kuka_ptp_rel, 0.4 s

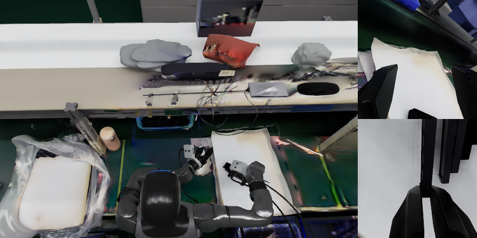R joints 12 -92 -7 -3 19 29 67, 172 -360 79, 1 3 -100, 84 -55 0, 8. L joints -73 6 -77 -1 -94 -28 57, 291 -183 178, 74 -64 -19, -36 -62 70, 49. Camera -96 -29 1101, 51 -3 -86, -4 -100 1

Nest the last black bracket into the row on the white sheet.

R: PTP_REL {A1 0.59, A2 0.15, A3 -0.11, A4 -0.15, A5 -0.24, A6 -0.29, A7 -0.48}
R: GRIP(0.0)
L: GRIP(50.1)
